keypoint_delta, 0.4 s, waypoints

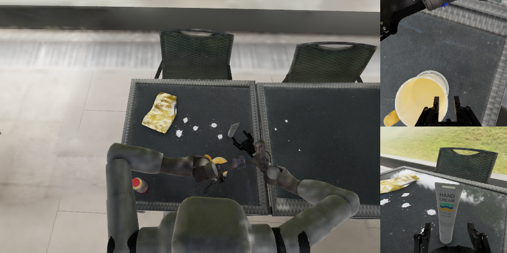R 244 1134 416, -50 19 84, 86 1 51, 65. L 138 1104 208, 38 92 10, 28 -1 -96, 25. Camera 1231, -1 92 39, 100 2 0

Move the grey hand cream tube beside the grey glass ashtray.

R500500500496499498504500502 L500472501504500498501499507
